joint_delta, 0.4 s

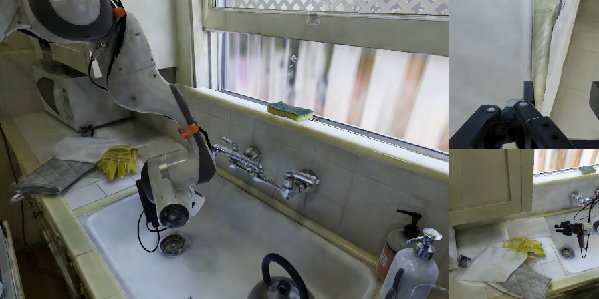R joints 8 46 -10 -124 119 106 -88, 557 181 22, 47 83 -30, 2 33 94, 50. Camera 169 -542 554, 58 67 -47, 76 -65 1

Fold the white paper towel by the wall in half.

R476575515586503457518501
